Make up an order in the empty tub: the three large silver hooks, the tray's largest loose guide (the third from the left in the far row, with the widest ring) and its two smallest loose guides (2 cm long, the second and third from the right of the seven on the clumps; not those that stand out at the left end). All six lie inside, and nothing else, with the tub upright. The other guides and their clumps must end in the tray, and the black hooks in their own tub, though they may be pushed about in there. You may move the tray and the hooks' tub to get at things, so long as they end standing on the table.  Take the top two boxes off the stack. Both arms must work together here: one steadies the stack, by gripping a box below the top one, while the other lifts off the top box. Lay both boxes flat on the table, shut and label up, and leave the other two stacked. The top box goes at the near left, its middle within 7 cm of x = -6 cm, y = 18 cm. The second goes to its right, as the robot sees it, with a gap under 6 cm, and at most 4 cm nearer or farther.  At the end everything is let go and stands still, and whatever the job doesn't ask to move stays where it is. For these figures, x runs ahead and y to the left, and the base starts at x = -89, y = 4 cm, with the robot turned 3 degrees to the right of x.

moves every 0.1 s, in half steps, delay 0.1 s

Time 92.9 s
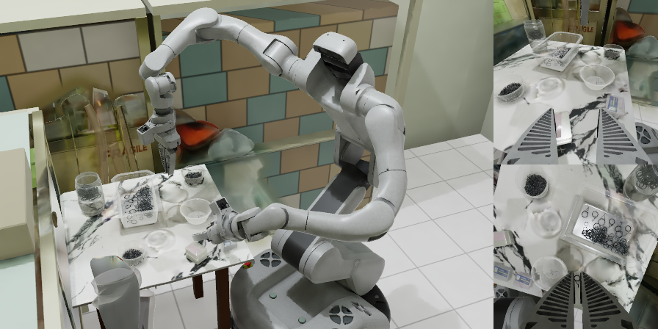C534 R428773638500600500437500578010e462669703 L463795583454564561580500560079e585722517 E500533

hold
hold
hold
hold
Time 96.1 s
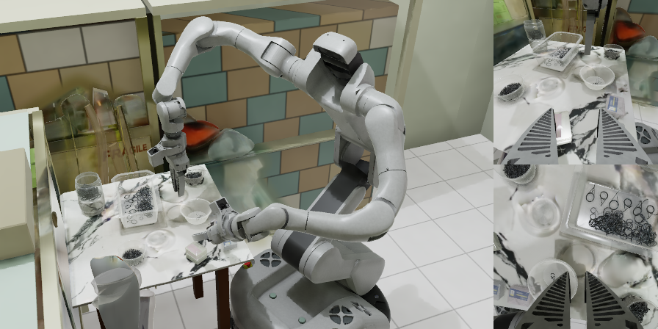C534 R430789637500600500450500587027e462674702 L463795583454564561580500560079e585722517 E500533

R425438530500510500500
R426438533499510502500
R425436530499512502500
R454458513497508500500e495478488
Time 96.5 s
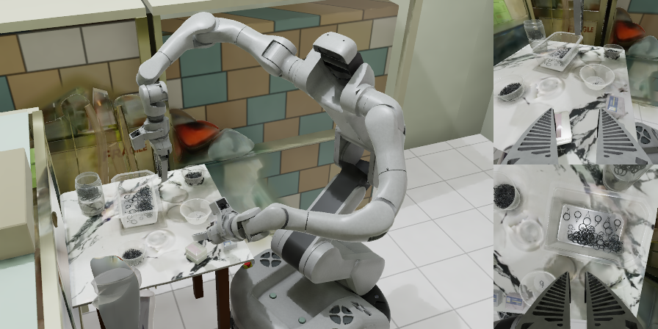C534 R417779644500600500457500590027e462671702 L463795583454564561580500560079e585722517 E500533

R480480498
R496494499
R497496500
R497496500
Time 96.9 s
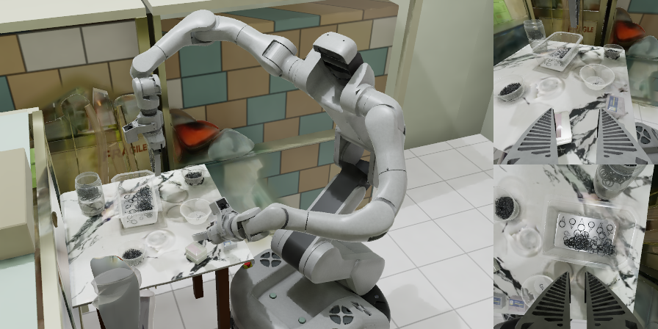C534 R416777644500600500457500590027e461670701 L463795583454564561580500560079e585722517 E500533

R498496499
hold
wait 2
R495508503e497500495
R476528509501506498500e489506485
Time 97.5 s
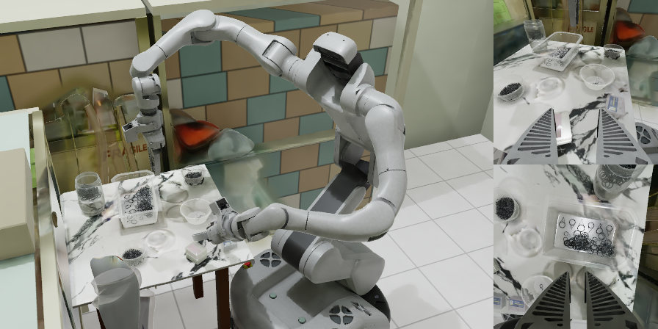C534 R414778644500600499458501591027e460670699 L463795583454564561580500560079e585722517 E500533

R455554521501510498500e483514471
R441574528501512498500e476524463
R436584534503514500500e474534456
R439590537503512500500e476542455
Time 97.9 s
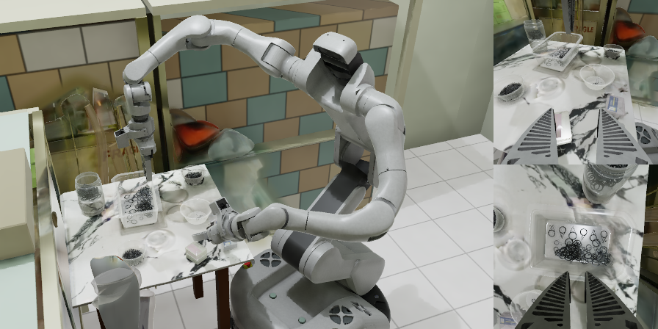C534 R402791649500600499466501594027e457675693 L463795583454564561580500560079e585722517 E500533

R448586535502508501500e479546460
R464574529503506500500e485542468
R480548517e490530478
R493524508e495514490
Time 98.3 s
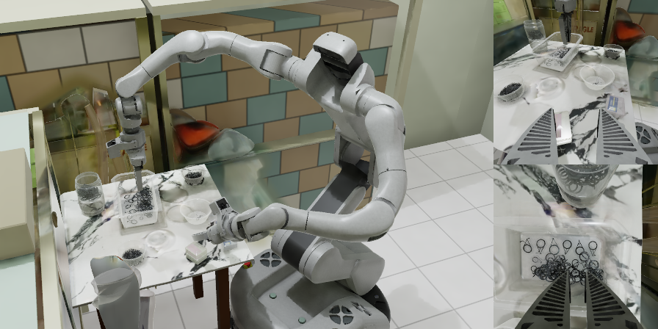C534 R395803654500600500469500595027e454680688 L463795583454564561580500560079e585722517 E500533

R500508500
R498502496
R500500497
R501500496
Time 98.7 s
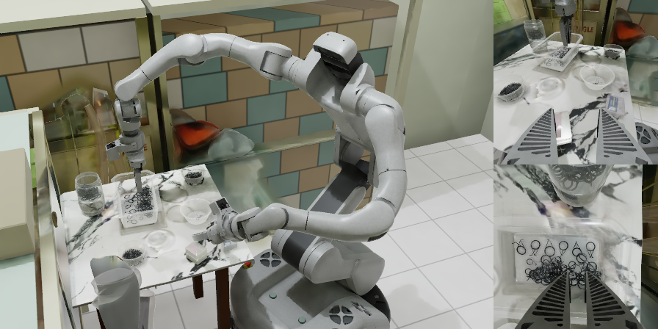C534 R395804654500600501469499595027e453681686 L463795583454564561580500560079e585722517 E500533

R501500496
hold
hold
hold
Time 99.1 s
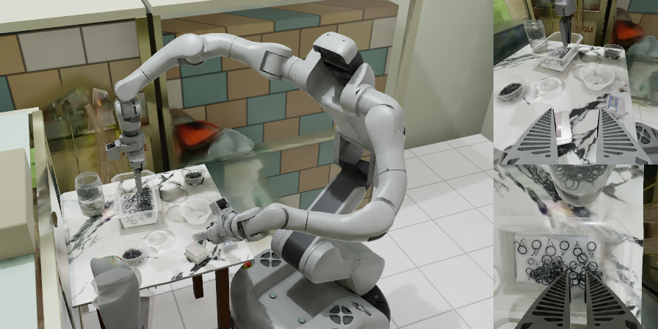C534 R396804654500600500469500595027e453682686 L463795583454564561580500560079e585722517 E500533

R498516499e500506497
R498548499e496516486
R498558499e495518482
R502538507e496512489
R500514506
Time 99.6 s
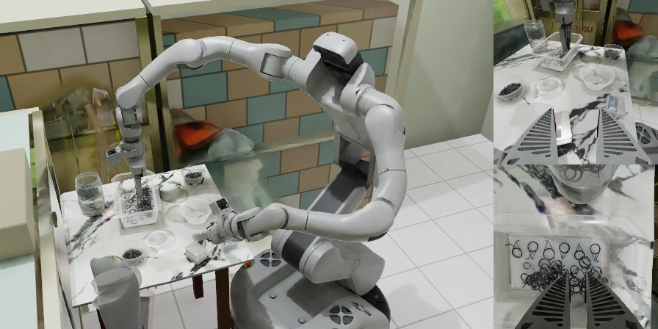C534 R395811653500600500469500595027e453684684 L463795583454564561580500560079e585722517 E500533

R500504503
hold
hold
hold
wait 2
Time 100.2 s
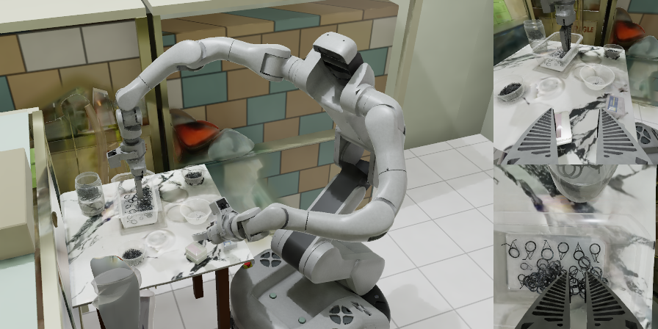C534 R395812653500600500469500595027e453684684 L463795583454564561580500560079e585722517 E500533

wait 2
R502500510e504498511
R506500524e507496522
R508500528e509494526
R504498514e505496518
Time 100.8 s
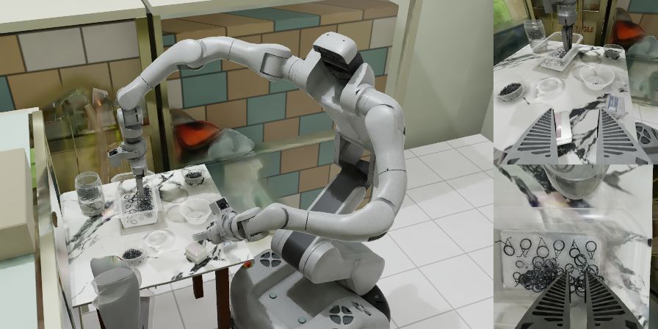C534 R396812657500600501469500595027e453684686 L463795583454564561580500560079e585722517 E500533

hold
hold
hold
hold
hold
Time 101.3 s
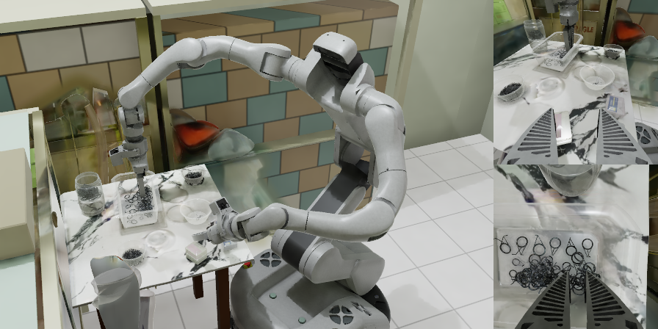C534 R396812658500600500469500595027e454684687 L463795583454564561580500560079e585722517 E500533

R505498497e503496508
R518496495e507490519
R521496492e509488524
R512498495e505492515
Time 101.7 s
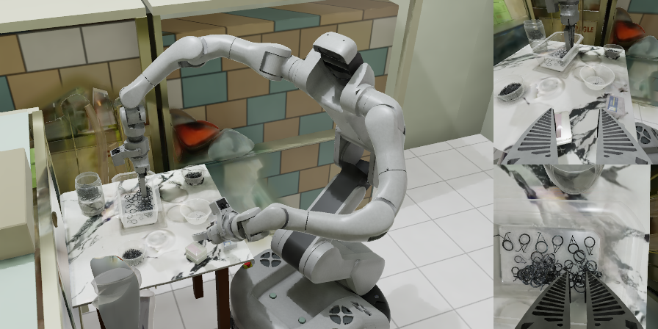C534 R399811656500600501469499595027e454683689 L463795583454564561580500560079e585722517 E500533

hold
hold
hold
R503502503
hold
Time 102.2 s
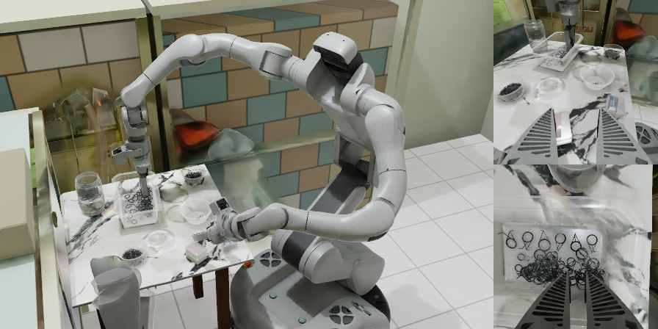C534 R399811656500600500469500595027e455683690 L463795583454564561580500560079e585722517 E500533

hold
R500500500500500500493
R500500500500500500493
R500500500500500500494
